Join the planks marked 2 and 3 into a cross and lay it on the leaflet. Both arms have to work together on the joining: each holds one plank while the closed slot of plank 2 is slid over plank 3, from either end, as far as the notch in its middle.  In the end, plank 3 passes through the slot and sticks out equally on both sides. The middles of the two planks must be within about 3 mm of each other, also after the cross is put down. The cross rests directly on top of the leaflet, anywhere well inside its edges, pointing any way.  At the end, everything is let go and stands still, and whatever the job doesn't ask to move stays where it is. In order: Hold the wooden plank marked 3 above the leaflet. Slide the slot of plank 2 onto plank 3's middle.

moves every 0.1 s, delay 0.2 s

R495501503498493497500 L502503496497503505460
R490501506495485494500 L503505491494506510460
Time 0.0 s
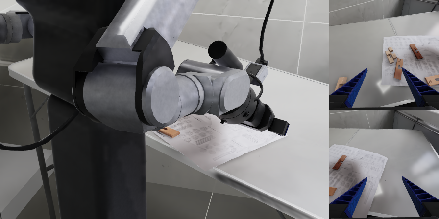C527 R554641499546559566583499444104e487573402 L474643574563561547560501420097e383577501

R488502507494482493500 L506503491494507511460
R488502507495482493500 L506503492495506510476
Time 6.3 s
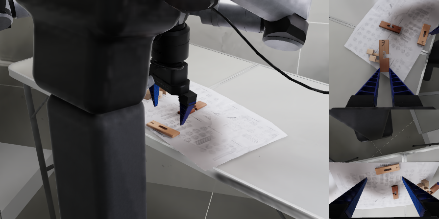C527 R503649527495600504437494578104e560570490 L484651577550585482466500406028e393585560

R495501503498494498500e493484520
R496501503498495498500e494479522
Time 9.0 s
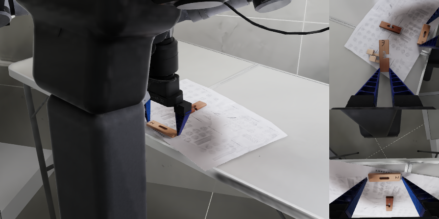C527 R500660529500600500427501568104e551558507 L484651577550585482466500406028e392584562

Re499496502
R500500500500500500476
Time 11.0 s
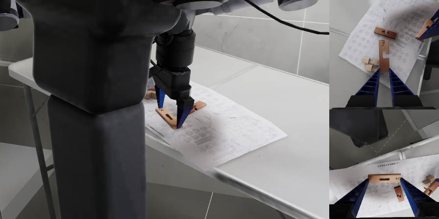C527 R505652528484598508461486591090e566554493 L491651571548585478459499409028e398587564

R505497497502517508490 L509501490501504500490
R505497497502517509490 L509501490500504500490
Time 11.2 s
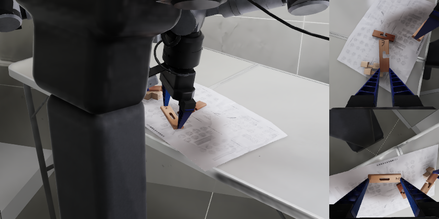C527 R506652528481597512471483594090e568555489 L492651569548585477457499410028e399587564

R507497498502517508490 L510500490500504500490
R507497498502517508490 L510501490500504500490
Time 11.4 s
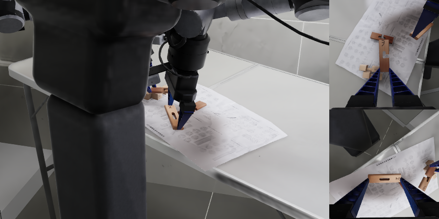C527 R507651528476596516484480597090e571556484 L494651567547585476454500411028e401588564

R506497499502517508490e508510467 L510501490500504500490
R506498498502518508490e507511466 L509501490500503500490
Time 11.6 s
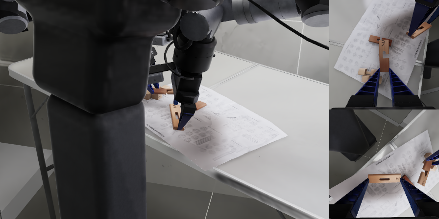C527 R509651527473594520497478598090e573557477 L496651565547585474452500412028e403589565

R506498498502518509490 L509501490500503500490
R506497498502517509490 L509501490500504501490
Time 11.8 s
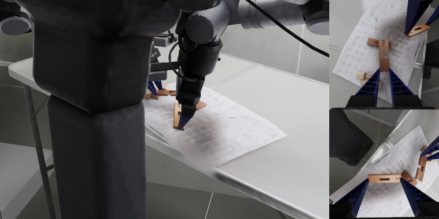C527 R510650527471592526512477597090e575559471 L498652563546585473450500413028e405590565

R507497498503517508490 L510501491500504501490
R507498498503517508490 L510501491500504500490
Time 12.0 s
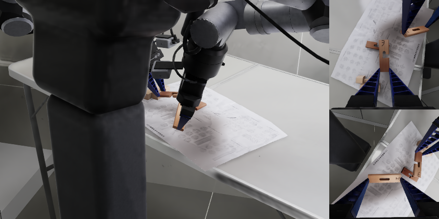C527 R512650527469589532529476593090e576560463 L500652560545585471447499415028e407591565

R507498497502517508490 L509501490500504500490
R507497498502517508490 L509501490501504500490
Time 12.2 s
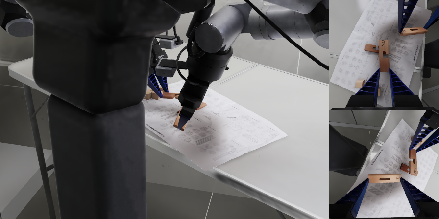C527 R513650526468587537538476589090e576561458 L502652559544585470446499416028e409591565

R507497498502517509490 L509501490501503500490
R508498498502517509490 L509501490500503500490
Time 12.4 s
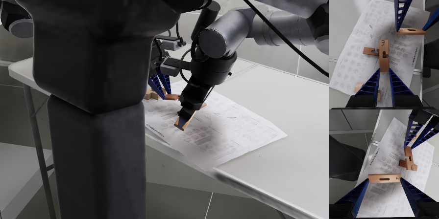C527 R515649526468585542551478583090e575562453 L504652557544585470443500418028e411592566

R509498499503517508490 L509501490500504500490
R508497498503517508490e491507468 L509501491500504501490
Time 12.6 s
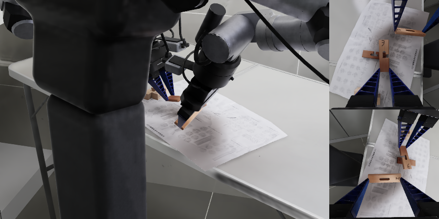C527 R516649526468582547562480576090e575563447 L506652555543585469442500419028e413593565

R508497497503517509490 L509502490500504501490
R510497498503517510490 L510501491500504500490
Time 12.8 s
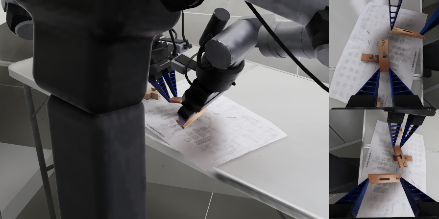C527 R518648525470579553572482567090e573564441 L508652553542585467439499420028e416593566

R511498497503517510490 L509501490500504500490
R513498497504516509490 L509501490501504500490
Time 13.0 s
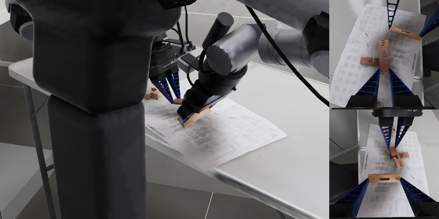C527 R520647525471576559581487557090e571565435 L510652551541585466437499422028e418594566

R513498496505515510490 L509501490501504500490
R517497496507512511490 L509501491500504500490
